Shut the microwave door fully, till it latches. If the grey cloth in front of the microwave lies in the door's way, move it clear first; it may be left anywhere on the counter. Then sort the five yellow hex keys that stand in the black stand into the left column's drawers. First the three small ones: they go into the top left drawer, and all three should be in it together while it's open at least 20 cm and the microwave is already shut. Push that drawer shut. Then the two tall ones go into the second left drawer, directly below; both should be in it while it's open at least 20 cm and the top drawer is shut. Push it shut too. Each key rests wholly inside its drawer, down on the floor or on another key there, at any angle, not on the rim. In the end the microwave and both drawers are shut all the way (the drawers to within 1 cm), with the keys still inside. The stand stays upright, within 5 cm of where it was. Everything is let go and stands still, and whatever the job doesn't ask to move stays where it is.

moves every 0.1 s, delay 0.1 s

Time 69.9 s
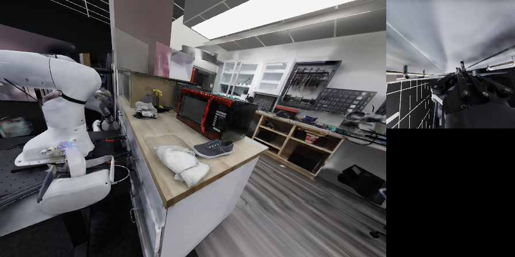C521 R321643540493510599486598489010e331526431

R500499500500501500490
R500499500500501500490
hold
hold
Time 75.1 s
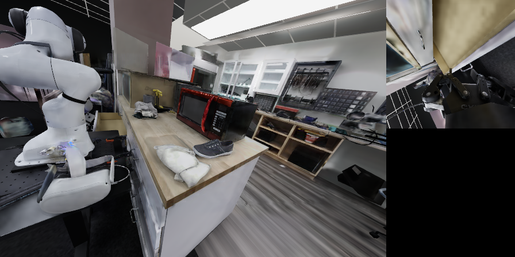C521 R297614488495559580468576443062e333467415

R574434479475520500500e568430466
R573434488479518501500
R572435495482517502500
R566437501486514504500
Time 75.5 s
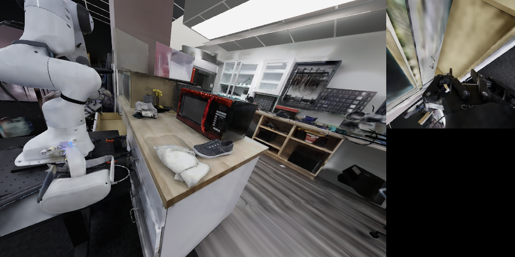C521 R319597484511576564458562434061e350449406

R559439504488513504500
R553443507491511505500
R548446510493510505500
R545449513495508506500
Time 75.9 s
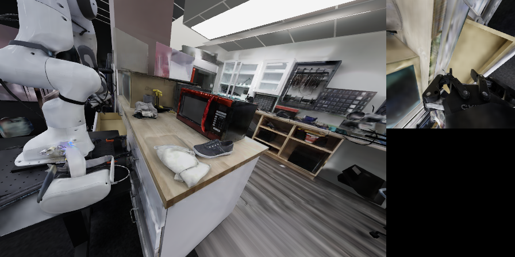C521 R338581486517582554449554433061e363440396

R543450515496508506500
R543451518497507506500
R542451520498507506500
R543450522500506506500
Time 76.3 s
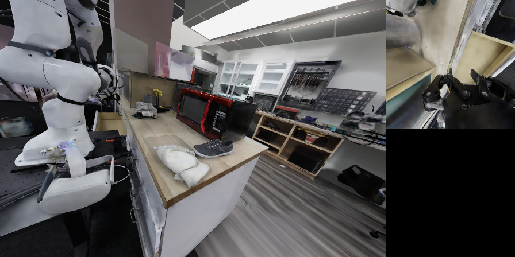C521 R352569490519585549443550434061e372435387

R543449524501506506500
R544449525501505507500
R545450527501505507500
R545451527501505507500
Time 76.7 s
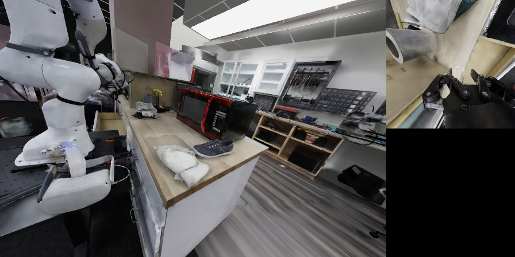C521 R366556497518587546438547437061e377433379

R546452528501505507500
R547452530501504507500
R548452532501504507500
R547453534500503507500
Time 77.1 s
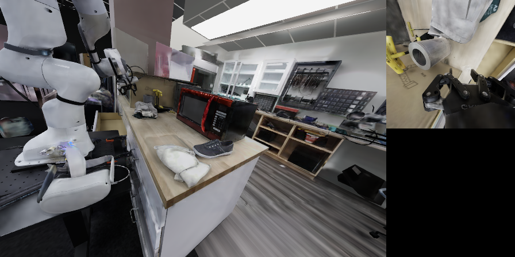C521 R380545502514588546433543439061e381433374

R546454534500502508500
R545454535499501509506
R546455536499501510506
R547455538499500511500
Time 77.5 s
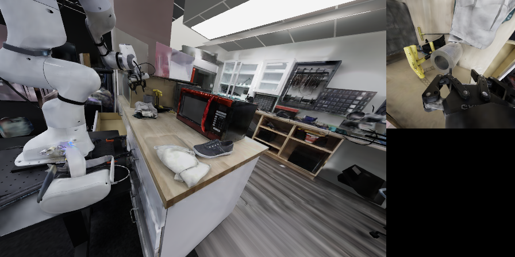C521 R395534509507589544429536439067e384433373

R549456540499499511500
R552458543499497512500
R554459547498496513500
R555462549498495513500
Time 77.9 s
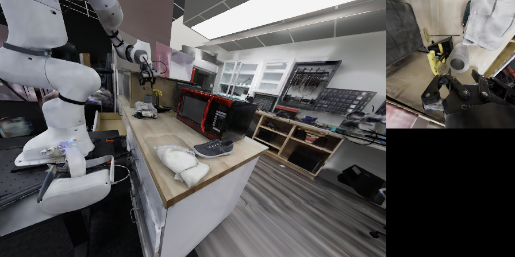C521 R410523514493591542426523437067e384434378

R555463552498495513500
R548470549498495510500e494523574
R541477545499495508500e501526569
R525486538499497504500
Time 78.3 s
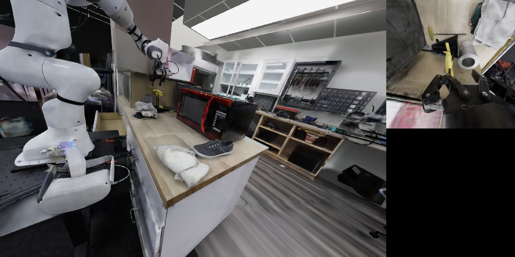C521 R425514521478590538427511433067e383437391

R513492531
R504494526
R499492522
R499491519
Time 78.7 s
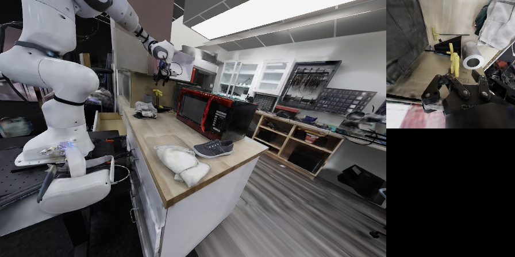C521 R428514525476590536428508431067e383440399

R502491516
R503492512
R503494507
R502496503
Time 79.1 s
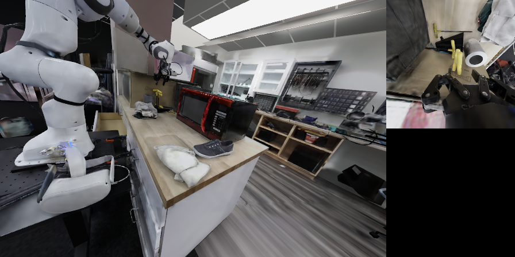C521 R428513529476589538428509432067e383441401

R501498500
hold
R499500498
R499500498
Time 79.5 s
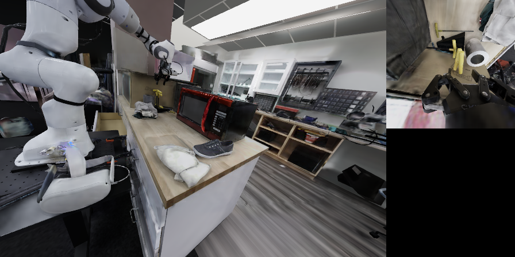C521 R428512529476589538428509432067e383441402

R499500498
R499500498
R499500498
R499500498
R499500498
R499500498
R499500498
R499500498
R499500498
R499500498
R499499498
R499499499
R499499499
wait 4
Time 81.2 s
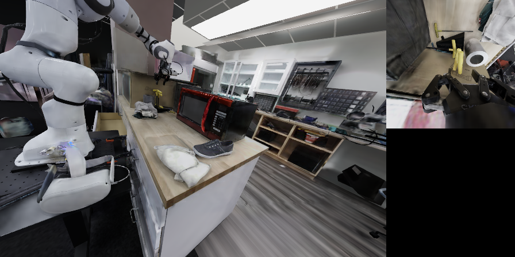C521 R428512529476589538428509432067e383441402

hold
R496513504
R492526508
R490538513
R490547519
R492547522
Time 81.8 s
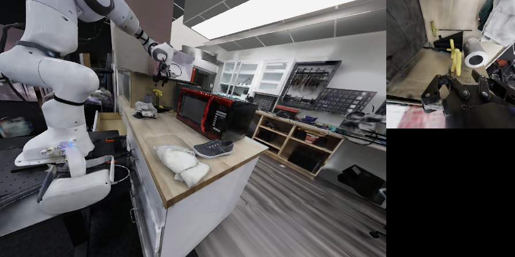C521 R424519529474589537428508431067e382442403

R495545523
R497539522
R498535521
R501524517
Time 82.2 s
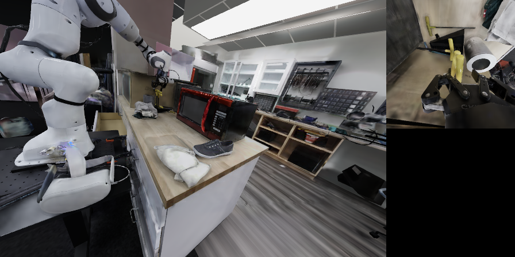C521 R421531534474589537428508431067e381444408

R504515513
R505507510
R506503509
R506502509502500499460
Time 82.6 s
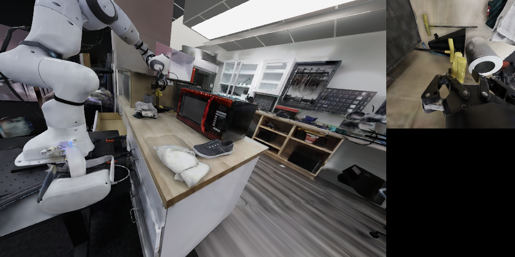C521 R420534535475589537428508431067e380446410

R505503508501500499460
R504503507501500499460
R504503506500500499460
R502502504500500500460
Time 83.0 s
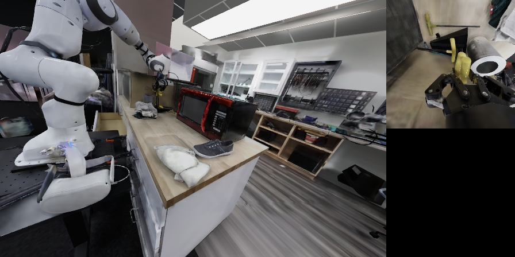C521 R421534536476589538428510431037e380446411

R501501502500500500463
R500501500499500501464
R499501499499500501464
hold
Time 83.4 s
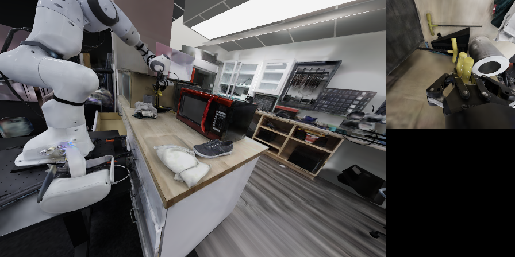C521 R422534537476589539428510431035e381447412

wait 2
R499501498
R499490498
R499479498
R499467498
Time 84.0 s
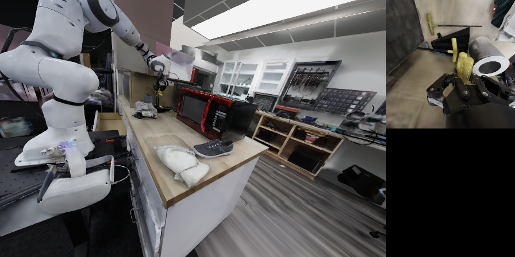C521 R422534537475589538428509431035e381447412

R500456498
R500445497
R500437496
R500438495
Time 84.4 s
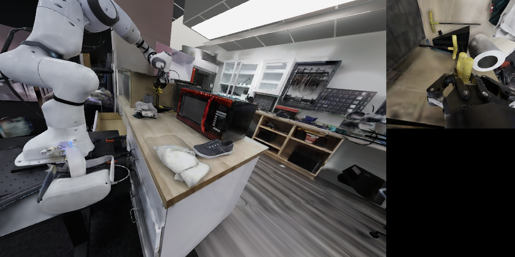C521 R422525538474589537429509430035e381446411

R500443494e506487479
R501459493e505489482
R501473492
R501483492
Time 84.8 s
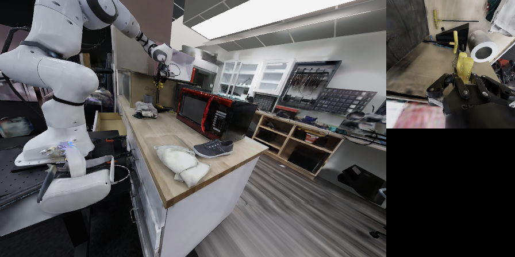C521 R422514539474589538429509430035e382445409

R500487492
R499487493
R499486493
R499487494
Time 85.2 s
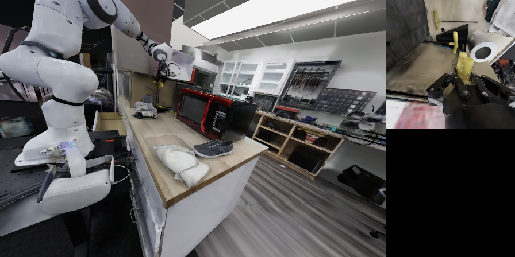C521 R422514538475589537428509431035e383445408

R499489495
R499494496
R499499497
R499503498
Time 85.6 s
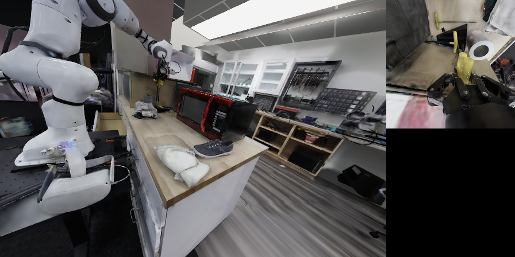C521 R422510537475589538428509431035e383444406

R499505499
R500504499
R500502500
hold
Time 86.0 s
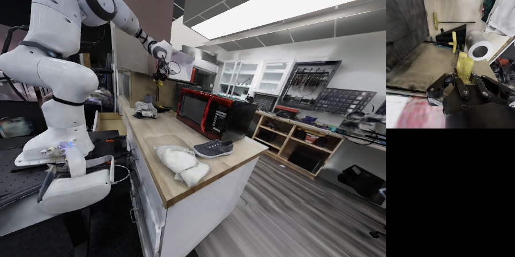C521 R421511536475589537428508431035e383443406

hold
R501499502
R501499502
R501499502
R501499502
R501499502
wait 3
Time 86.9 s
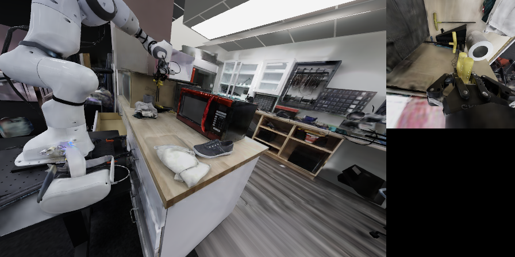C521 R422511537475589538428509432035e383443405

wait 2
R505490493501499499490
R510480486501499498490
R515465474501498491490
R518454463501497485490
R509458459501495481490
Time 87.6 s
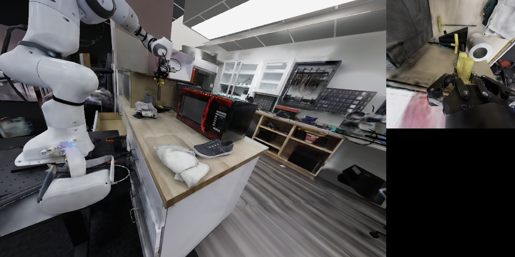C521 R427503533482591538430516430035e383441400

R497466460501495480490
R477482459502492480490
R463495457502490480490
R448506452503487480490
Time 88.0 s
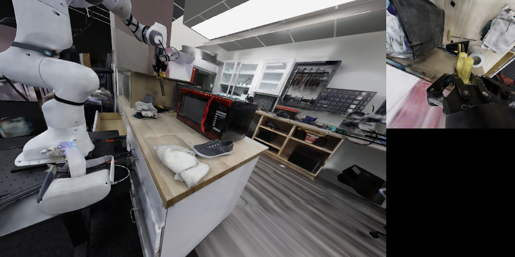C521 R426493523501592539442532425035e383435385

R437510447504485480490
R429514442505483479490
R425515438506481479490
R424517436506481479490
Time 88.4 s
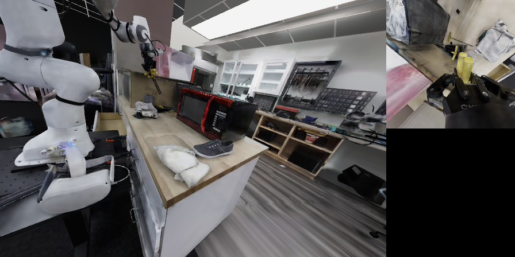C521 R407495510517589543465546418035e384433364

R426518436506481479490e497510420
R430520437506482479490e493514426
R434520439506482479490
R437522442506483479490
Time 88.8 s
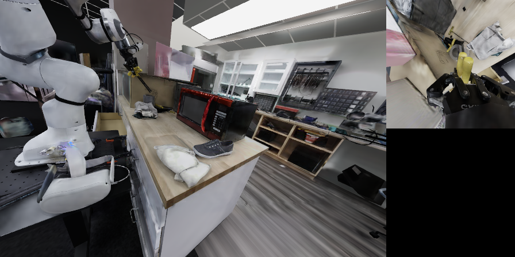C521 R381500494525582552495554416035e384435345

R439523445505483480490
R440527449505483481490
R440530452504483482490
R439536457503483484490
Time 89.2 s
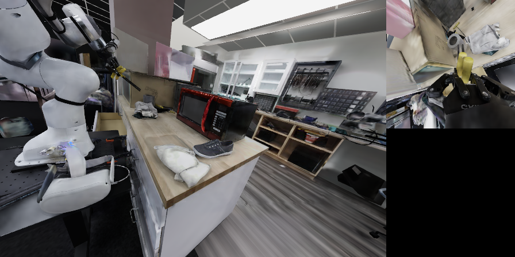C521 R359508479531574560523556420035e382439332

R439541460502483486490
R442549468499484489490
R445555474498484492490
R452565485495486496490
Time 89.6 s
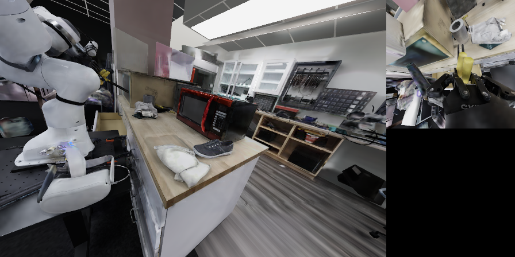C521 R340521467528569567546551427035e380440330

R456575494492488499490
R464584505488490503490
R471590514485493507490
R480590522484495509490
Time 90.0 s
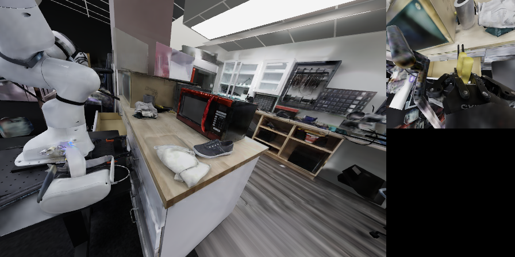C521 R328543463519574565557546432035e374436343

R484588527483497510490
R486582530485498510490
R485577530486498510490
R487575531488498509490
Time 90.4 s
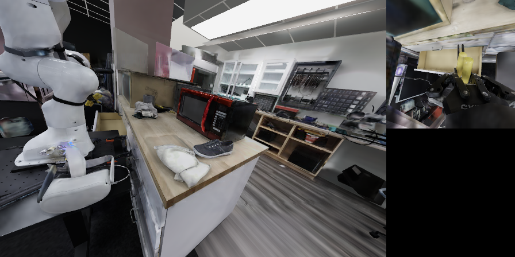C521 R325566467510583555558540429035e368433369

R488575532489498508490
R493578535491498507490
R497582538493497506490
R506585542496497504490e513556604
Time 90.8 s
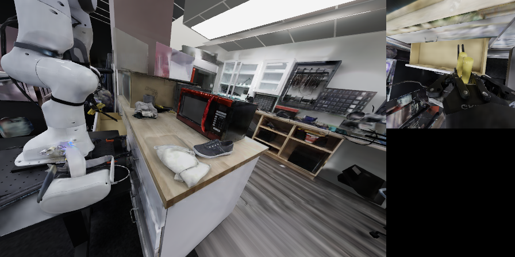C521 R324585473503587549560537430035e368440397

R513586546499496501490e516563596
R520586550504497497490
R522584552509497495490
R518576547512499494490
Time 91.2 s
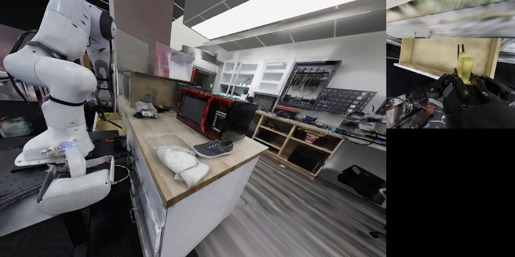C521 R330607484503586551566536435035e371454419

R514569541514499494490
R512562536515501494490
R511556533517501493490
R509549528516502494490
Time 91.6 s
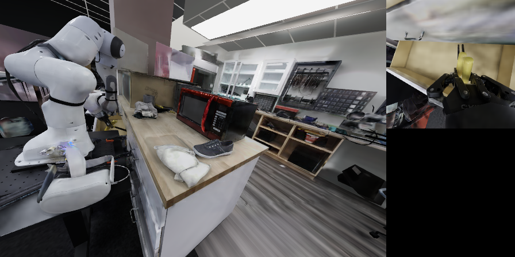C521 R335625493508578562571540441035e372469433

R507543524516501494490
R505531518511501496531
R504519513507501498531
R504510510504502499531
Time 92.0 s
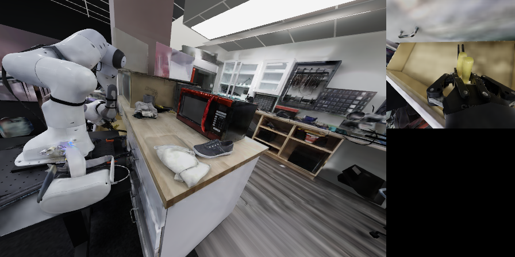C521 R336634497512570570573542446042e369479438

R505505508503502500523
R506506505502502500514
R507507502502502500506
R505507500
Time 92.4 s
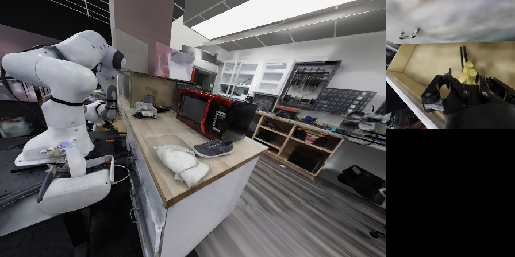C521 R336634500512569572572543446065e368481439

R503507500
R500506500
R499504500
hold
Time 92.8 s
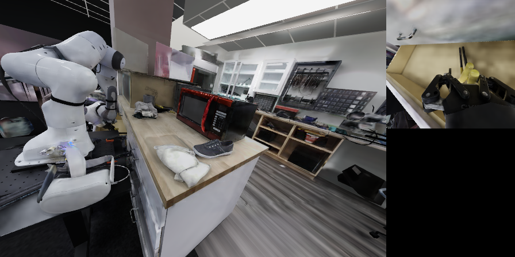C521 R337636499513568572572544446065e367482439

hold
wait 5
R499489493
R498479486
R496463475
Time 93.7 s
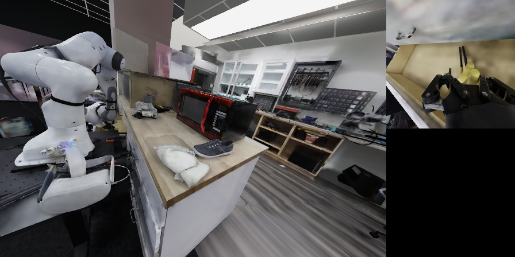C521 R337636499513568572572544446065e367480439

R495447465
R497437460
R500432458
R504439462
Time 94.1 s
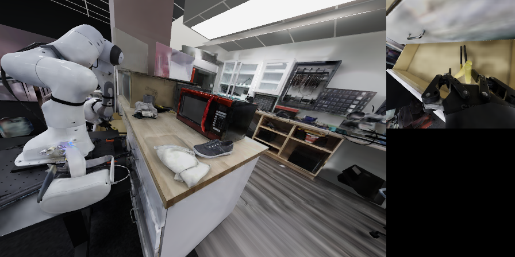C521 R332624492511568572572545447065e367472434

R506448466
R509464475
R509477482
R509486487
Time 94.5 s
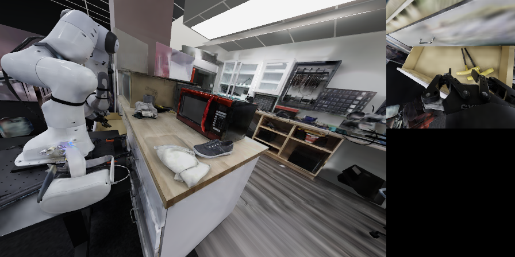C521 R332614486511567573572545448065e366461427

R507492490
R506493491
R504493493
R502494495
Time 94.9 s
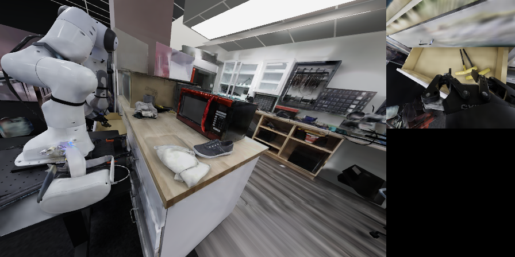C521 R334613484513568573571545446065e366459425

R501496497
R500498499
hold
hold
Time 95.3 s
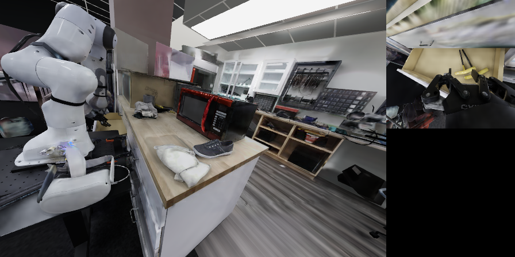C521 R334611483513568573571545446065e366458423

R500502501
R500502501
R500502501
R500502501
R500502501
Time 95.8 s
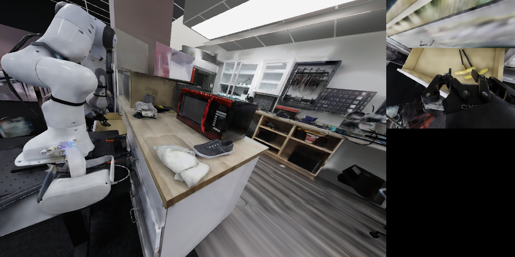C521 R334611483513568572572544446065e366458423

R500502501
R500502501
R500502501
R500502501
R500502501
R500502501
R500502501
R500502501
R500503501
R500503500
R500502500
hold
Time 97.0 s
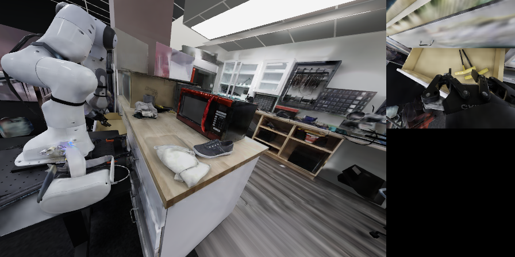C521 R334611483513568572572544446065e366458424

hold
hold
hold
R489499492500500499460
R479499484500500499460
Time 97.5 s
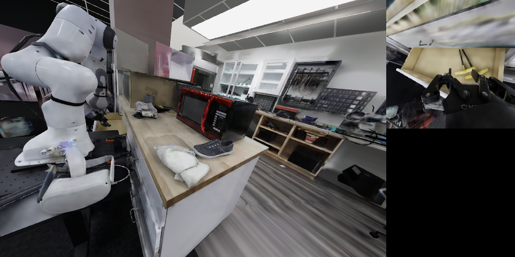C521 R334612483513568572572544446062e365458424

R460501471499501498460
R446502462500502497460
R436509455501503496460
R431516453502503496465
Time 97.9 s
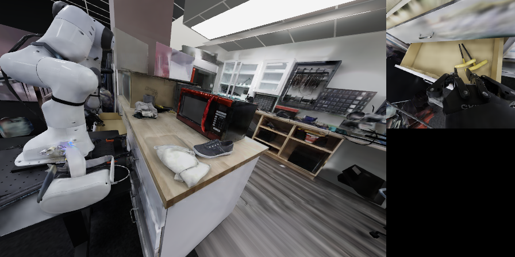C521 R321612473515571569570541442025e359460424

R443531460502503495474
R456544469501504494484
R476560483501505494493
R489570493501506495500
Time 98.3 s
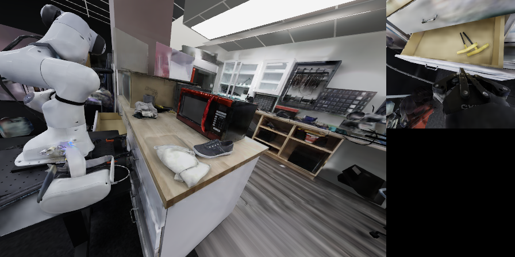C521 R304621461519570568571538441000e347470427

R502566502501506495500
R510558508502506495500
R514539514503505496500
R515522518504503497500
